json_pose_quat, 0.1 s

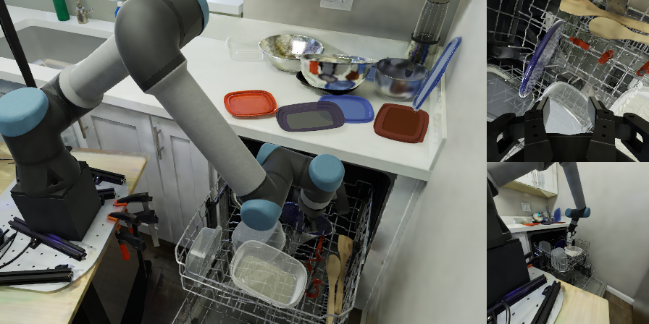R 683 61 -130, -6 36 -93, 19 -91 -36, 45. Camera 583 -659 654, -8 77 -64, 99 12 1
{"arm": {"position": [0.683, 0.061, -0.130], "rotation": [0.184, -0.978, -0.100, 0.010], "gripper": 0.045}}

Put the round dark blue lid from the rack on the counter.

{"arm": {"position": [0.678, 0.101, -0.108], "rotation": [0.177, -0.983, 0.052, -0.012]}}
